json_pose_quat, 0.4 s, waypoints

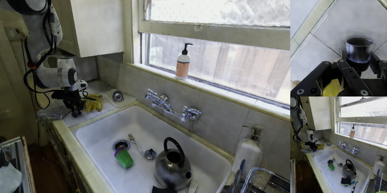R 363 334 23, 0 0 -100, -67 75 0, 42. Camera 172 -539 559, 58 67 -46, 76 -65 2
{"arm": {"position": [0.363, 0.334, 0.023], "rotation": [0.002, 0.357, -0.934, -0.001], "gripper": 0.042}}

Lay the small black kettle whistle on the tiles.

{"arm": {"position": [0.371, 0.339, 0.025], "rotation": [0.001, 0.357, -0.934, -0.001], "gripper": 0.060}}
